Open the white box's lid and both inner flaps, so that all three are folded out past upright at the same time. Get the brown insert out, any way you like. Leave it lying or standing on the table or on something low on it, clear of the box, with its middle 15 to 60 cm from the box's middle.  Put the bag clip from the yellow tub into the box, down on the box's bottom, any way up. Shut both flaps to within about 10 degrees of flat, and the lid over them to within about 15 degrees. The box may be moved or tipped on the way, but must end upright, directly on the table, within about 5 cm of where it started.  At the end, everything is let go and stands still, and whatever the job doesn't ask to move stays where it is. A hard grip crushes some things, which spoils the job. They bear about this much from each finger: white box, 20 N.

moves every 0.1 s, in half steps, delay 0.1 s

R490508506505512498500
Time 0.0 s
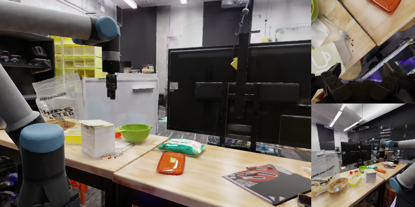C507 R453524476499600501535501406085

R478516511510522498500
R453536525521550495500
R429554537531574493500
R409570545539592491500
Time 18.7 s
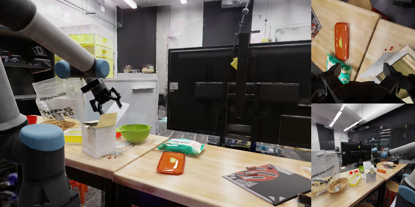C507 R452543492550586494414551509085

R507500490
R505500496
hold
hold
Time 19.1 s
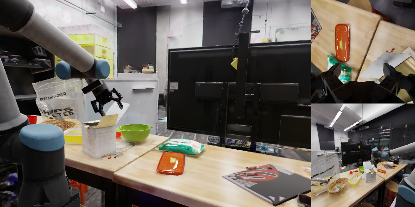C507 R454544490550586494414551509085

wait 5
R485488515
R474478529
R448472556510508523500
R425468578520516544500
R417478585532524569500
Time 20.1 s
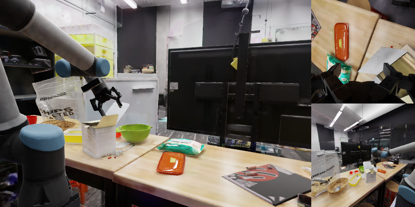C507 R451542493548588495413548511085

R414490583540532588500
R418500579545536600500
R422506576548540606500
R423516577548550606500
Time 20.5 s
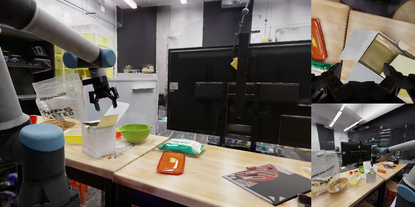C507 R441541503517598505405515526085

R423526577546558606500
R429540576539566593500
R433556571529572583500
R447554558517562563500
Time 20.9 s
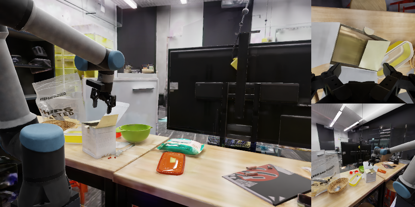C507 R432544512478594525417468545085

R459548544509552548500
R472534528504534531500
R483522516501520519500
R491514509499510511500
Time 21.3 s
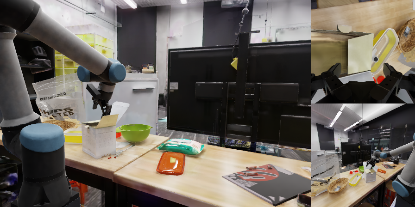C507 R426550518465586537438449559085

R495508504500506504500
R499506502
R500504500
hold
